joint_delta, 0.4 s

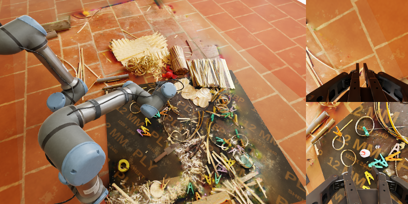R joints -67 -106 -101 -59 115 -23, 543 -21 161, -11 41 -90, 69 -62 -37, 48. L joints 30 -105 -80 -85 90 -121, -183 812 278, 0 0 -100, -86 50 0, 12. Camera 311 -507 1051, 23 47 -85, 89 -45 0

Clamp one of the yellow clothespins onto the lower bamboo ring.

R437462361733590261499 L500500500500500500499
